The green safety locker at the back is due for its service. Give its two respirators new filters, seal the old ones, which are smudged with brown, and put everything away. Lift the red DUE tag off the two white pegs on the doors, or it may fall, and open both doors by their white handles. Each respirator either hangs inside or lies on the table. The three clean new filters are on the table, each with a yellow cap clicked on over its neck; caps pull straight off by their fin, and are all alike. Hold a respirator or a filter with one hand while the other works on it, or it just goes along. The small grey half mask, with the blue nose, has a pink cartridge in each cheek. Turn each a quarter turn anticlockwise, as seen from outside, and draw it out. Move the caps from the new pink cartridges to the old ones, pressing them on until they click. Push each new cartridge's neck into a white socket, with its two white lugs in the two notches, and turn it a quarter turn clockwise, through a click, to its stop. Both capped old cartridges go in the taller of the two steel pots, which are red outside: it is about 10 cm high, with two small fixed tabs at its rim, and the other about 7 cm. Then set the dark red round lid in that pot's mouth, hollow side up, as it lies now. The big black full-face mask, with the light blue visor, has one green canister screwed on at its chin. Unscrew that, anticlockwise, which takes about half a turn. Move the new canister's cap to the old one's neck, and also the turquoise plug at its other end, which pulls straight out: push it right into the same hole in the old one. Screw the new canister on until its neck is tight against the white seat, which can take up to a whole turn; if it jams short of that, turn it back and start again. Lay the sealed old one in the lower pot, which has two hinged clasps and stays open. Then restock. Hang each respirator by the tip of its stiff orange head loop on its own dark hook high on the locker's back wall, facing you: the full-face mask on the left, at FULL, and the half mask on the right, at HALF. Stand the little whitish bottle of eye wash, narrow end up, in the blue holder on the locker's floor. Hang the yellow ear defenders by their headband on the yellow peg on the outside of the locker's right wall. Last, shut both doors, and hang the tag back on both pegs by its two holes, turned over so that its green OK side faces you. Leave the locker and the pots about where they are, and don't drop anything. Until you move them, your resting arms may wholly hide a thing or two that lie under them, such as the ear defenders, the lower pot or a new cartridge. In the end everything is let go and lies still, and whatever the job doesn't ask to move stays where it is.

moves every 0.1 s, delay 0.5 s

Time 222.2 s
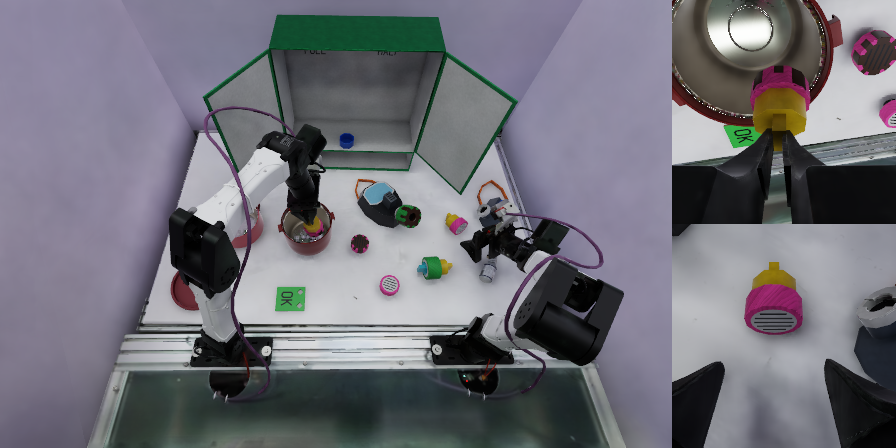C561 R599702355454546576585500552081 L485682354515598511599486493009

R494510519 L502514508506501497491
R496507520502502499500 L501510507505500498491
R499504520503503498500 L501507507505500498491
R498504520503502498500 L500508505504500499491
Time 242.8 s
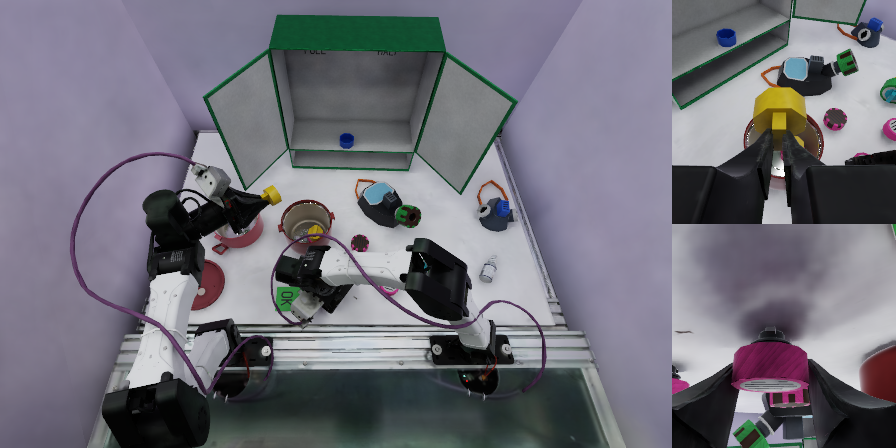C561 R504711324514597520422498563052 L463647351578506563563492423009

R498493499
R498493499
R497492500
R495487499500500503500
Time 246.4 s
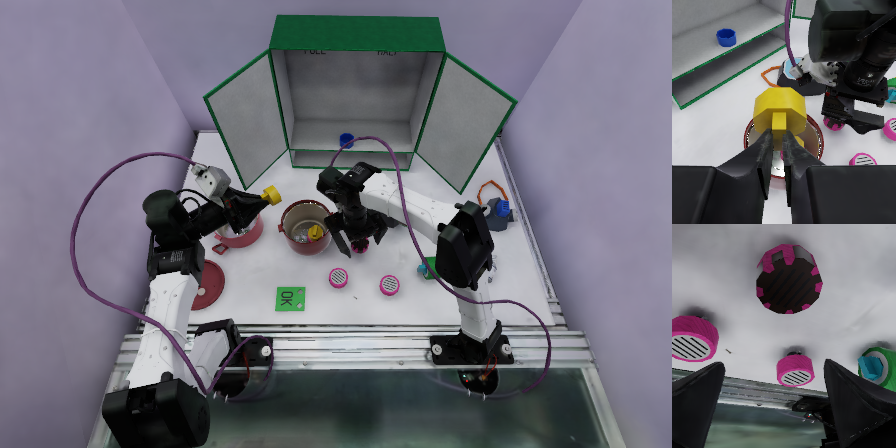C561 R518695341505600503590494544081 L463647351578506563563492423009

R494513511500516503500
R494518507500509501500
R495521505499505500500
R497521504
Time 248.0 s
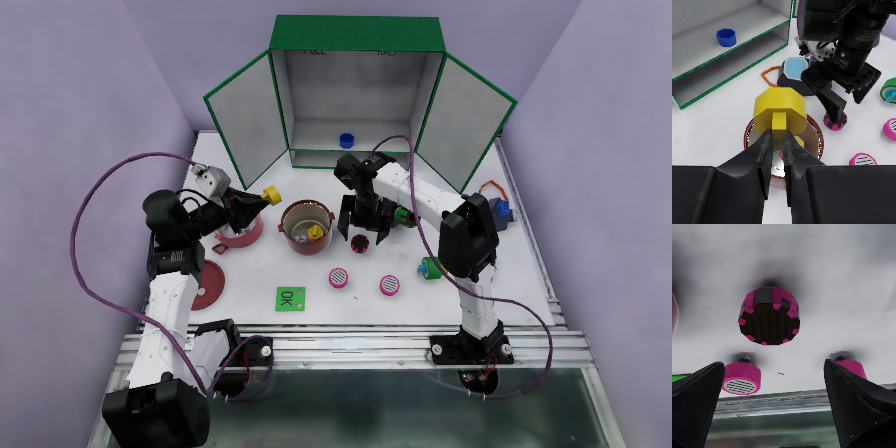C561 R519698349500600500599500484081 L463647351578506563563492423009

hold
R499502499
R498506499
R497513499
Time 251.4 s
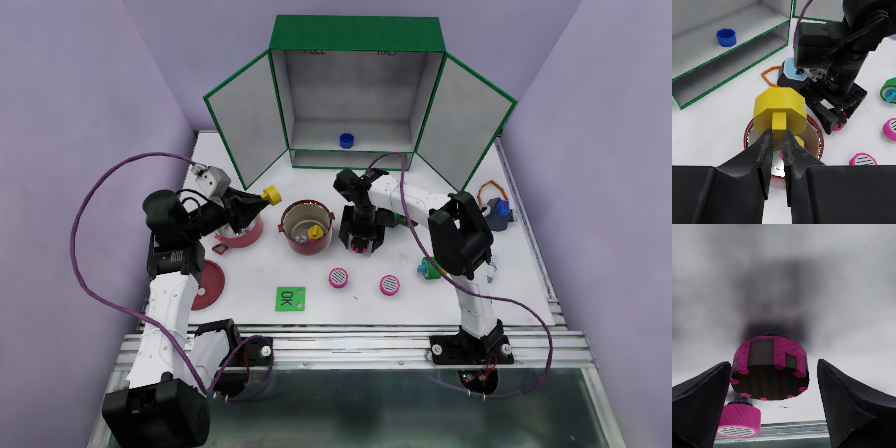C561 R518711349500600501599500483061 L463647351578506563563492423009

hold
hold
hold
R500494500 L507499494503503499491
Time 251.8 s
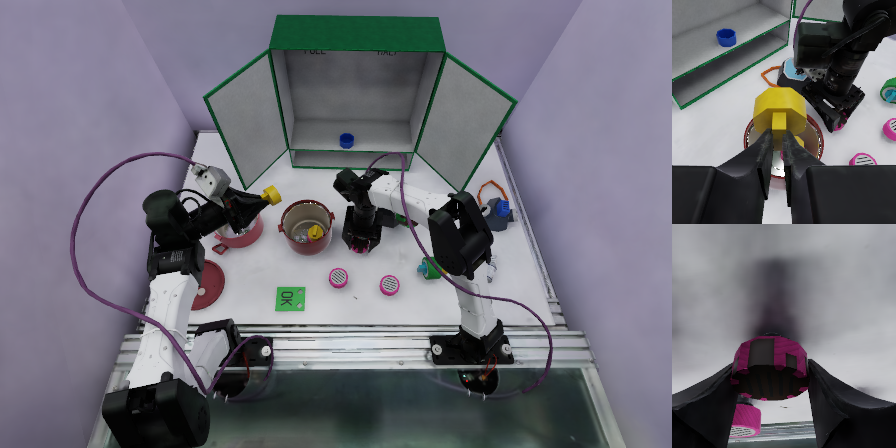C561 R518711349500600501599500483052 L463646351578506563563492423009

R500488500 L515497489506507498491
R501472501500500503490 L529493476513514495491
R503457503500500505490 L542490465518520492491
R506436506500500513490 L551486455523525490491
R509419508501500520490 L554478451528527488491
R514408507500500528490 L553473452529526488491
R514404504500500533490 L551472454529525487491
R508406495498498537490 L543475467524519488491
R502409487497496540490 L535480480517512489491
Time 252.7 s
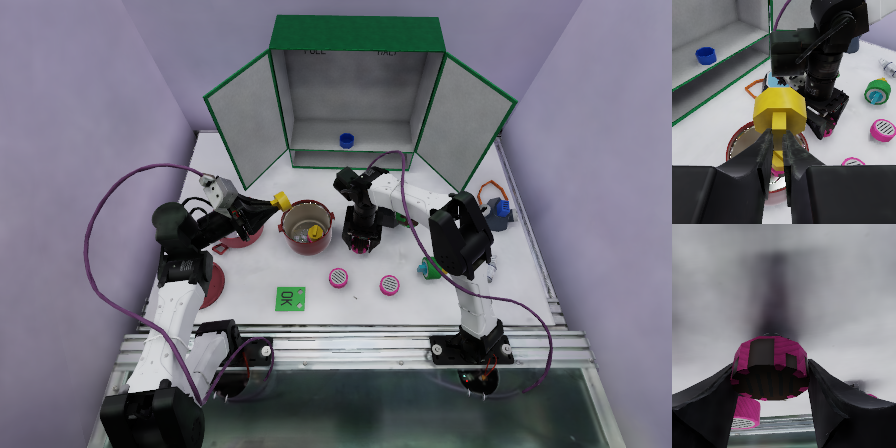C561 R518710348500600498599500483052 L469646346583498556556497417009

R493411479497495542490 L521484494510504491491
R488410473497495544490 L511486502506499493491
R482411466497495546490 L503487506505496495491
R479413460497495547490 L500490508503495496491
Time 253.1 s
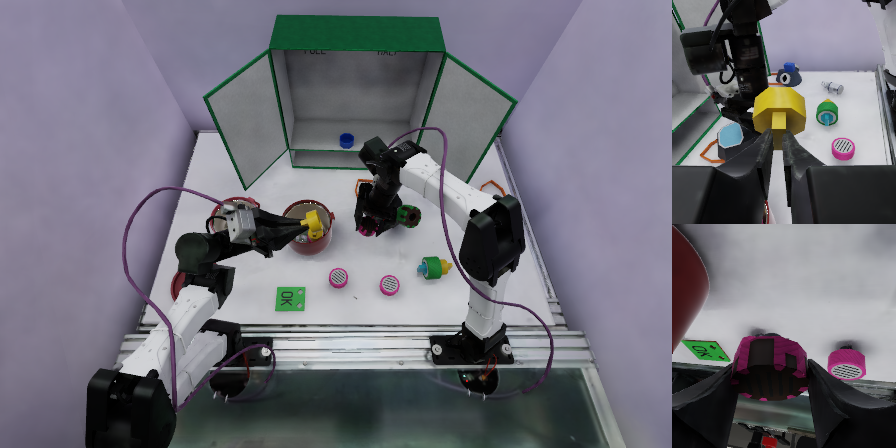C561 R522685352474597499595525481052 L490640329596478519524518404009

R475422455496496545490 L500492506502496497491
R471426456496497544490 L500494505501497497491
R473437466497497537490 L500494504501497497491
R476446474499497531490 L500495504501497497491
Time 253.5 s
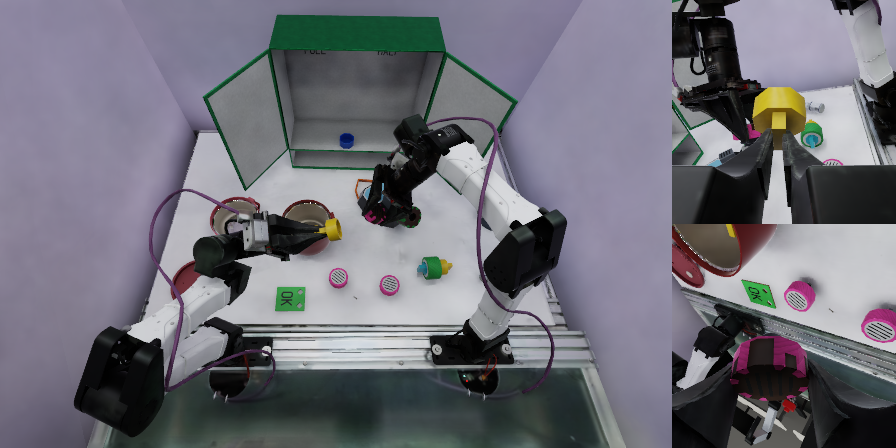C561 R522663347441581496580557480052 L498638325596471507514524404009

R483459487500497522490 L500496504500497498491
R489473496500498515490 L499497503
R494480500500498510490 L499498502
R496485499501498507490
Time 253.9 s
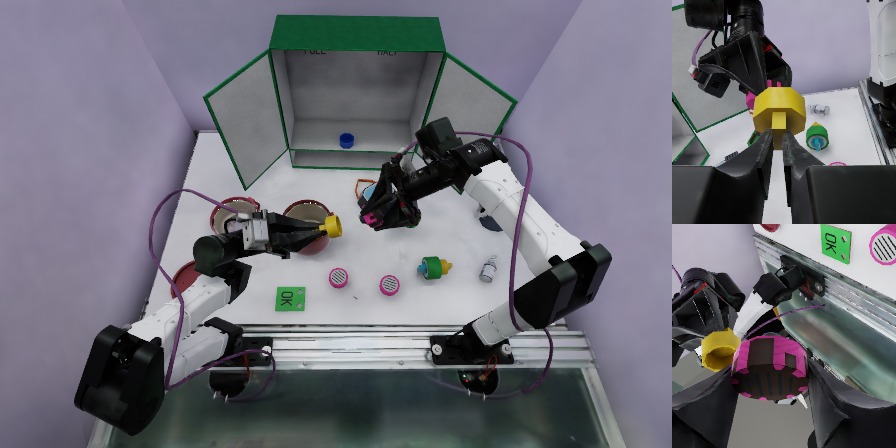C561 R518646336418557493557579479052 L498637325595470508516526405009

R498488498501498506490
R498489498501498505490
R499491497501498504490
R500493497501499503490
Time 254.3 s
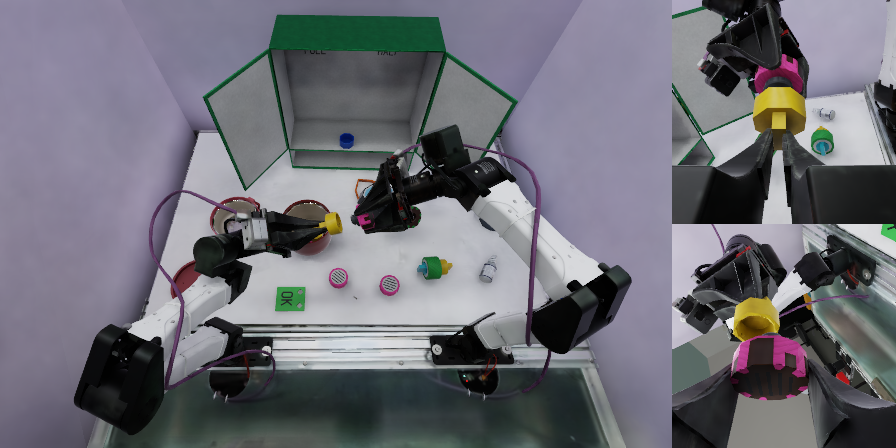C561 R512636330408538492539590478052 L498636326594468510519526405009

R500495498 L500502500
R500497498
hold
hold
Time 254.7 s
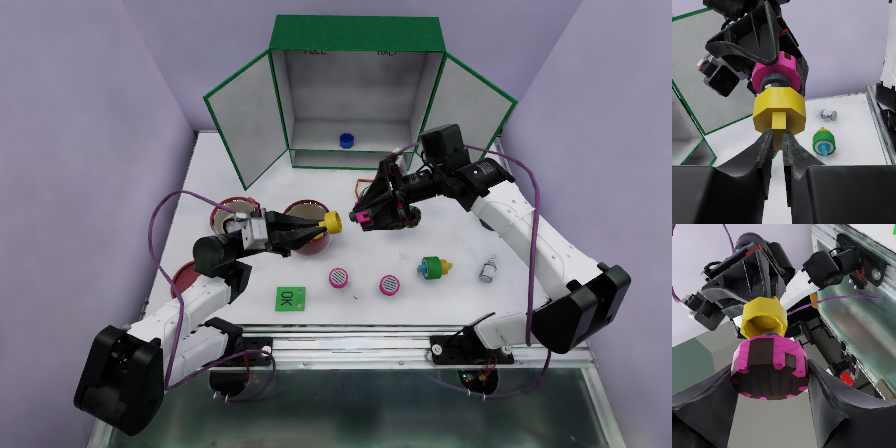C561 R512634330407534491535591478052 L498635326594468510519526405009

R500503501
R500502501
R500502501
R500502501
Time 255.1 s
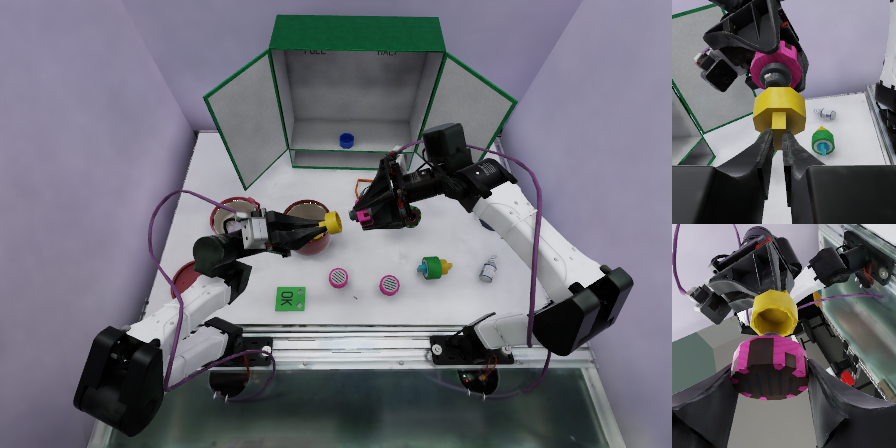C561 R512632329406532491533592479052 L498636326594468510519526405009

R500502501
R500502501
R500502501
R500502501
R500502501
R500502501
R500502501
R500502501
R500502501
R500502501 L502500501
L504499502
L506498504500501499491
L508497506
L508497507
L507493505
L507491504502499498491
L506492504
L506495506
L504498507
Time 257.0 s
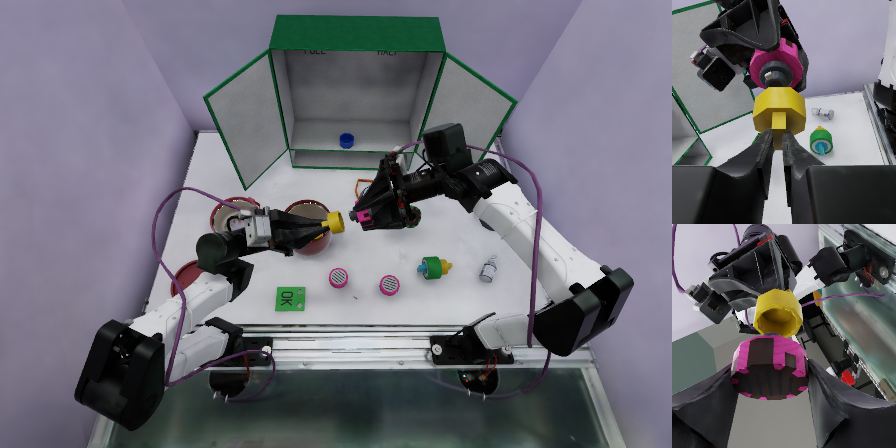C561 R512632329406532490533592479052 L499636327595469509517524405009

L502498507
L501499507
L501499506
L501498506
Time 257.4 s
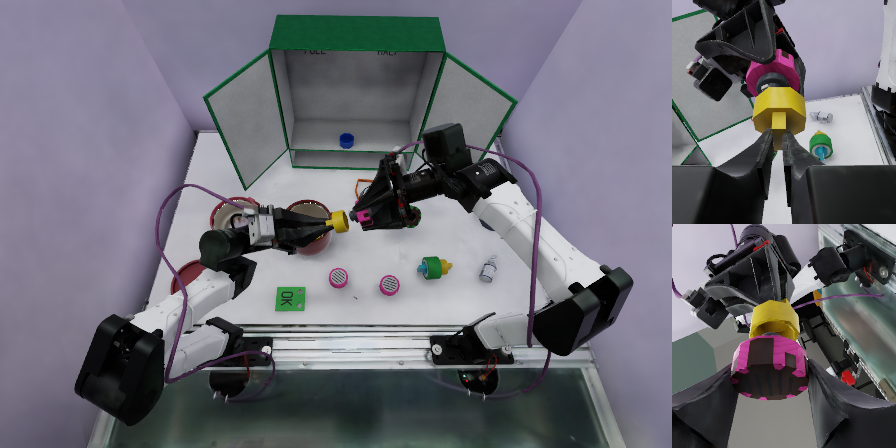C561 R512632329406532490533592479052 L501635326595468506515527405009

L501499505
L500499503
hold
hold
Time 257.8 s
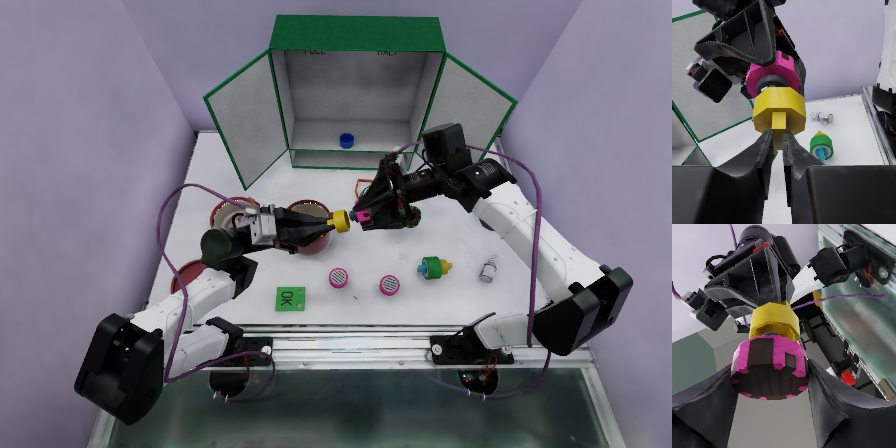C561 R512632329406532490533592479052 L502634327595468507516527405009

hold
hold
hold
L501500499
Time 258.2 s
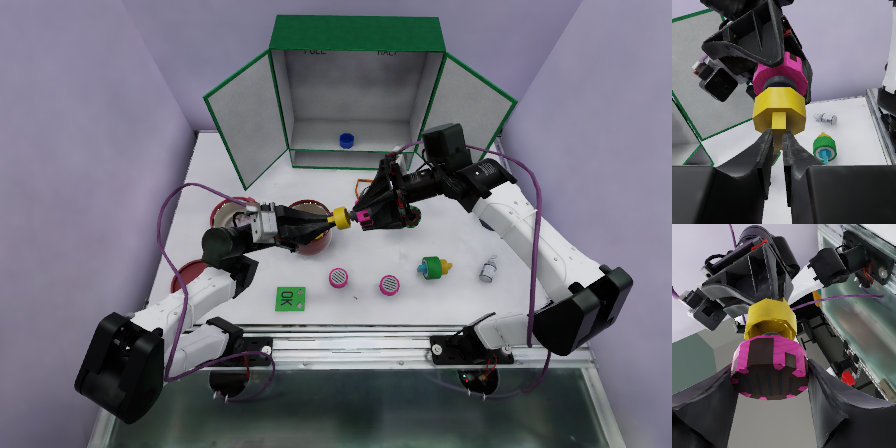C561 R512632329406532491534592479052 L502634328594468509518526405009

hold
L502501499
L503501500
L503500500
L504500501
L503500502
L503499502
L503499503
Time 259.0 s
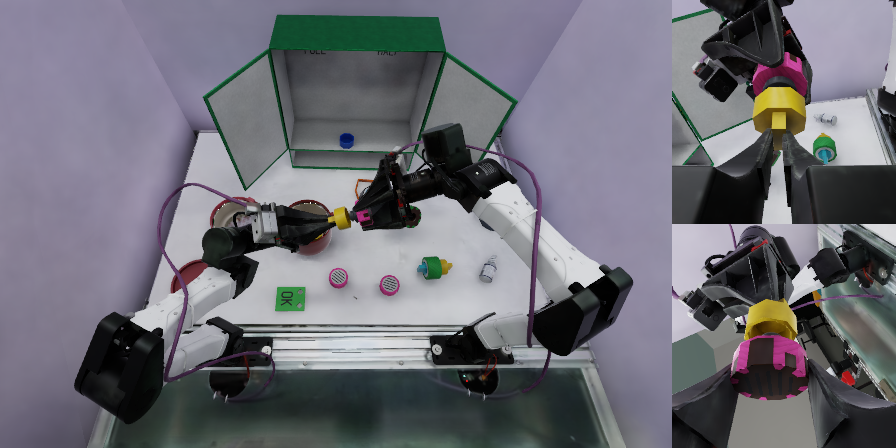C561 R512632329406532491534592479052 L502634328594467509518526405009

L503499502
L504499502
L504499502
L505499502
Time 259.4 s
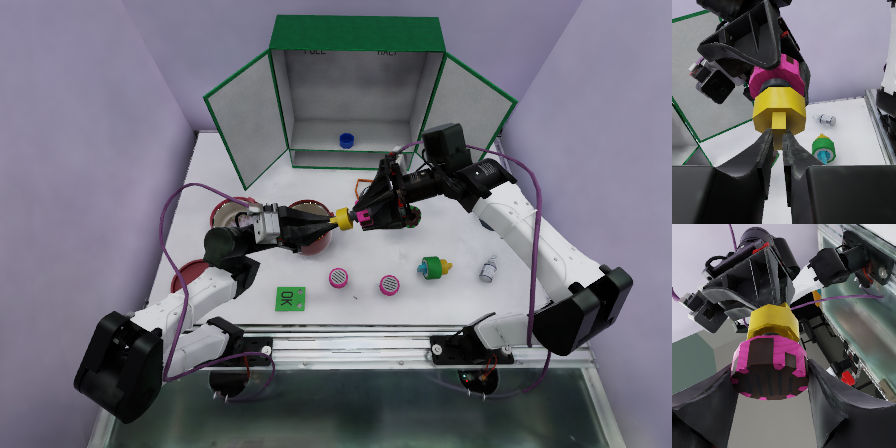C561 R512632329406532491534592479052 L503634328594467509518526405009

L505498503
L506498503
L507498503
L508498503
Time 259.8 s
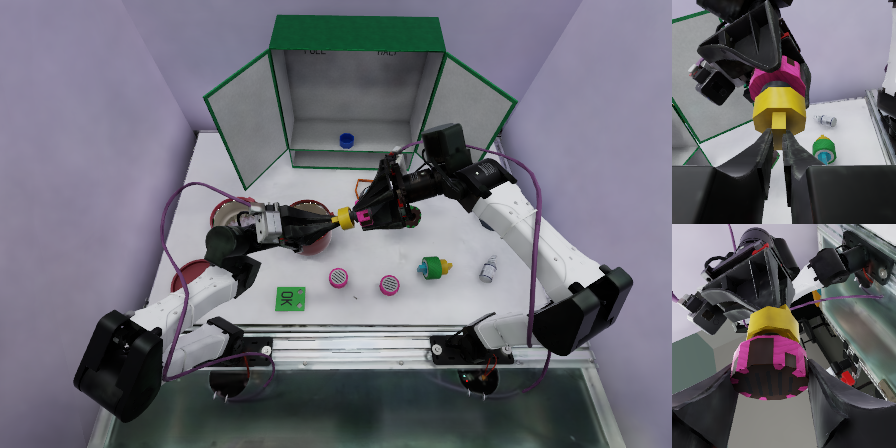C561 R512632329406532491534592479052 L504634328594467509518526405009

L509497502
L509496500
L509496500
R499500498 L509496499
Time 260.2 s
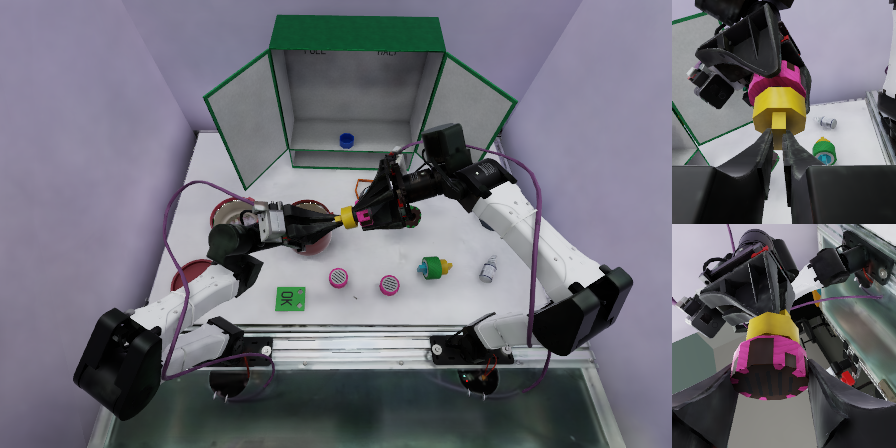C561 R512632329406532491534592479052 L506633328594467509518526405009

R498499498 L506497499
R498499498 L506497499
R498499498 L505497499
R498499498 L505497499
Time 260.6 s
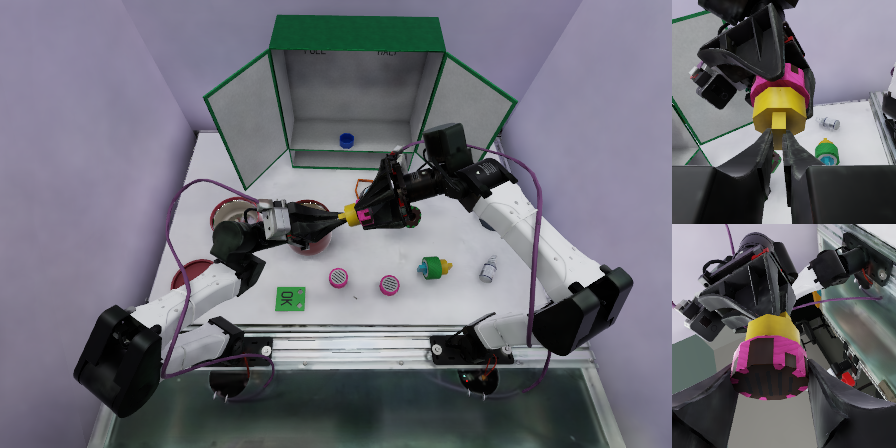C561 R512633330406532491534592478052 L508633329594468510519525405009

R498499498 L505497499
R498499498 L505497499
R498499498 L505497499
R498499498 L505497499
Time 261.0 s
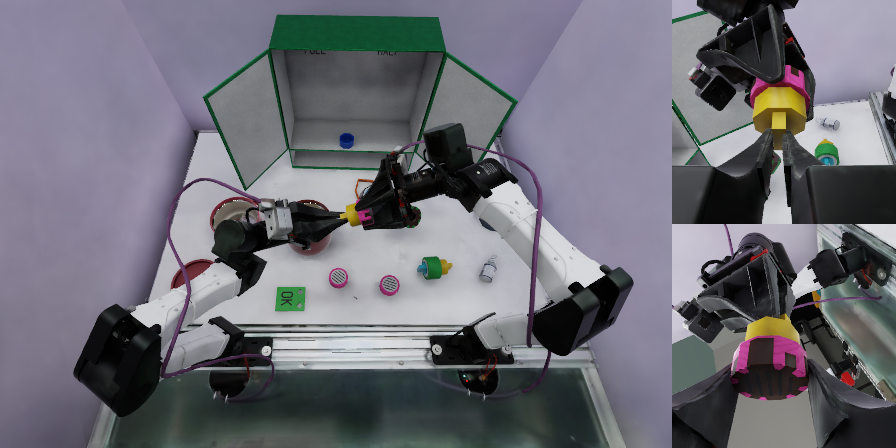C561 R512633330406532491534592479052 L508633329594468510519525405009

R498499498 L502497499
R498499498 L500498500
R498499498 L498499499
R498499498 L496500499
R498499498500499500531 L496500499
R498499498500499500531 L497500498
R498499499500499500529 L498500498
L498500497
R501499502 L498499497
R501499502 L497499497
R501498502 L498499497
R505497503 L498499497
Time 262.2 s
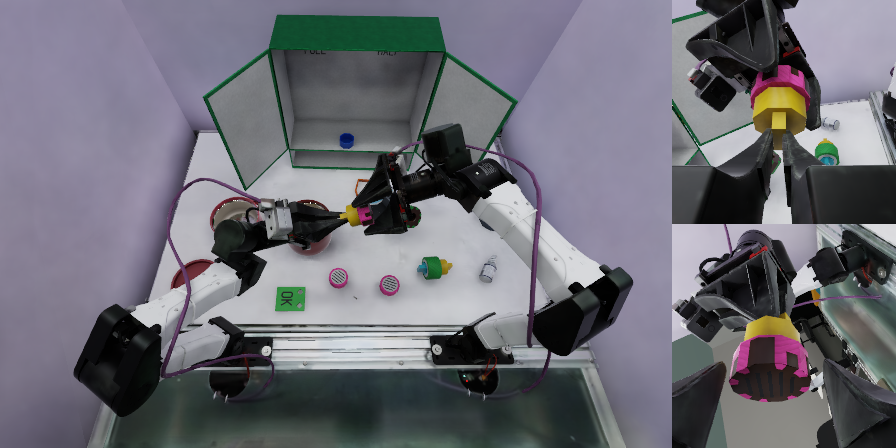C561 R512633329406532490534592479079 L508633329594468510519525405009

R509496504500501500500 L499500498
R516492503
R523488503
R529486501502500501500 L500503501500500501491
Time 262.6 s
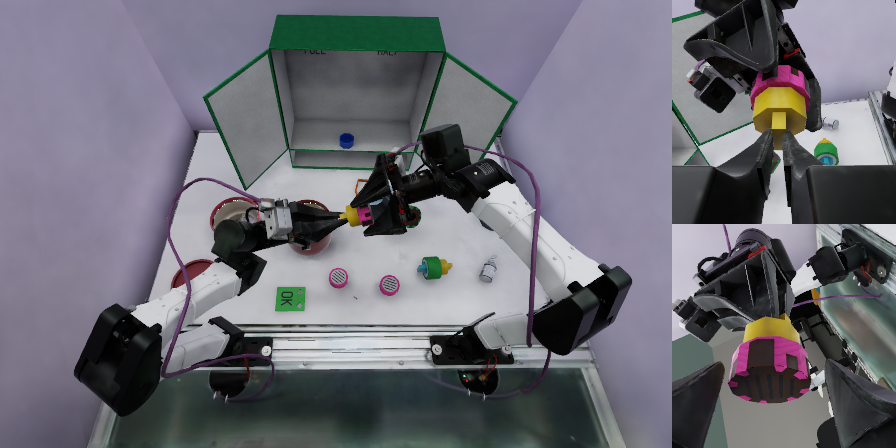C561 R511633329406533490534592479081 L508633329594468510518525405009

R533487498501499501500 L499504501500500502491
R540497493503501497500 L496508505500501508491
R547505490504502494500 L494512509501502514491
R556517486506505489493 L490518515503504524491
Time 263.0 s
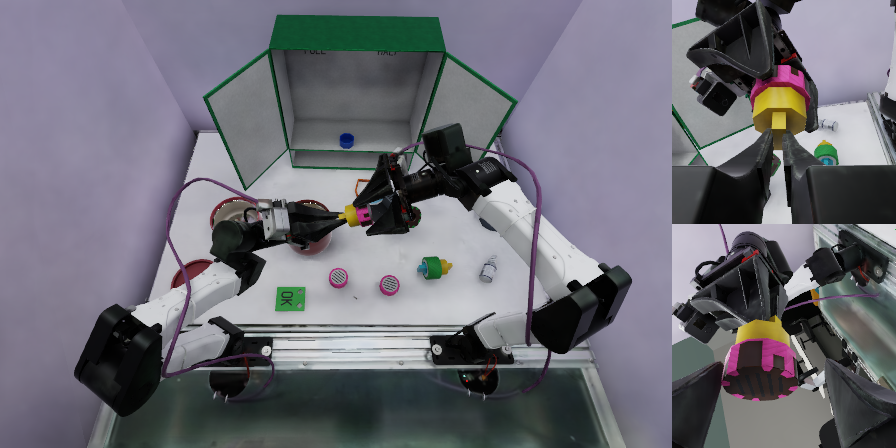C561 R513633330406534491535591478081 L507632329594467508517526405009

R563523483510507485493 L487517517506506530491
R567528483512508480491 L485521517507508536491
R568534484512508477495 L484531514504510539491
R568541489508506474492 L482541512502511543491
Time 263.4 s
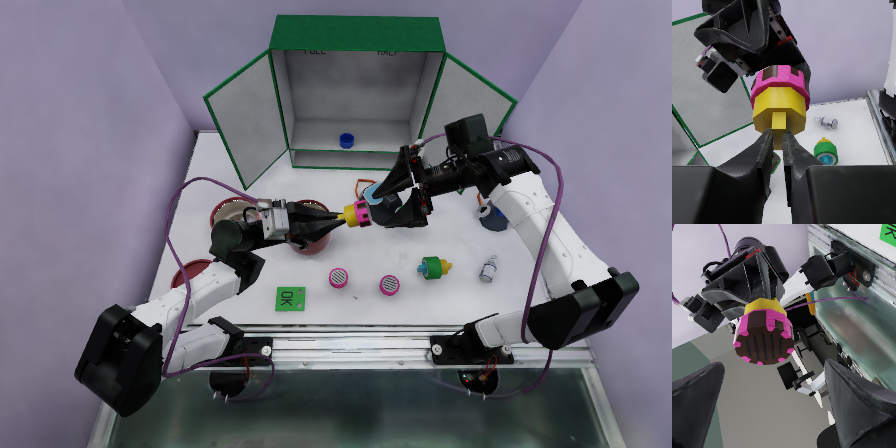C561 R524632333407537496537590479081 L507634329595470508516526405009

R568546495505505473495 L478548514501511547491
R568546500503503472492 L474551515501512551491
R567547504501501472495 L469551512502513555491
R566546510499500472495 L464551511503515558491
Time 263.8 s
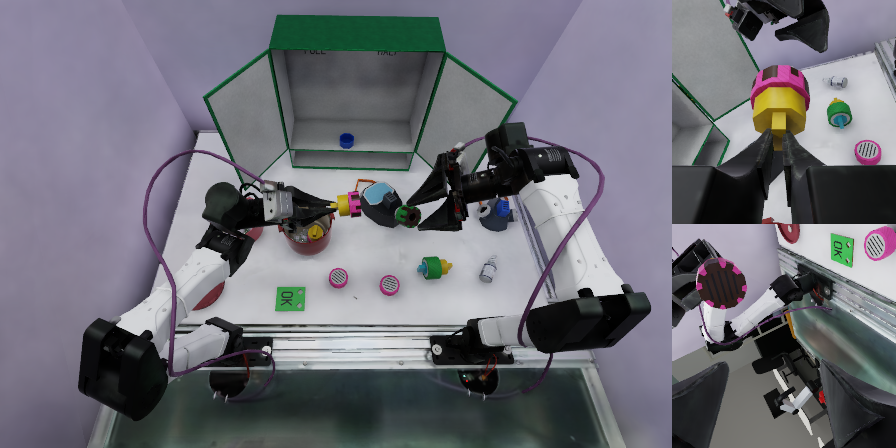C561 R543638333413549511546587482073 L503635337599492507509537407009

R566545514498499472500 L460552509503516562491
R566542520497499472500 L456553506503517563491
R566539526498498472500 L454552502502518563491
R566535534499498472500 L454549497500518561491
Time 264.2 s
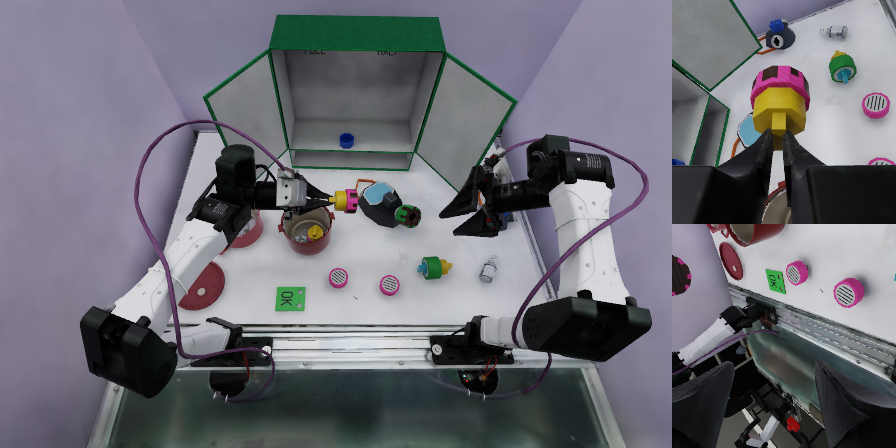C561 R563648335430567524565574483064 L502642345598518505497539408009

R567533538498497472500 L458542492499516555491
R566531541497497473500 L460533494500514549491
R565530542495497474500 L462525501501512545491
R563529544494497476500 L465521506502510542491
